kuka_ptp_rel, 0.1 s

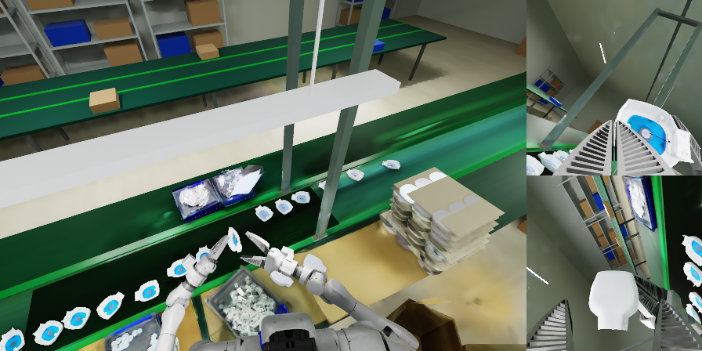R joints -56 -47 -28 -138 154 -2 -12, 436 110 291, 54 84 2, -35 25 -90, 119. L joints 71 41 -3 -96 -81 3 -58, 498 201 262, 63 -68 38, -73 -35 58, 3. Camera -113 58 1300, 69 -5 -72, -9 -100 -2

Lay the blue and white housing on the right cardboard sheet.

R: PTP_REL {A1 0.02, A2 0.02, A3 0.02, A4 -0.14, A5 -0.04, A6 0.14, A7 -0.08}
R: GRIP(120.0)
L: PTP_REL {A1 0.08, A2 -0.14, A3 -0.03, A4 -0.14, A5 -0.16, A6 0.00, A7 0.24}
L: GRIP(0.0)
